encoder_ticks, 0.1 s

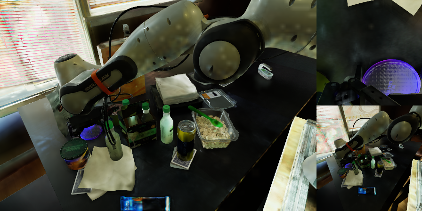R joints 15 79 6 -45 -7 124 40, 745 235 1, 0 0 -100, 33 94 0, 88. Camera 178 490 560, 51 -62 -60, -79 -61 -4
2216,2949,2115,1538,1965,3457,2501,88

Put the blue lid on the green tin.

2216,2949,2115,1538,1965,3457,2500,88
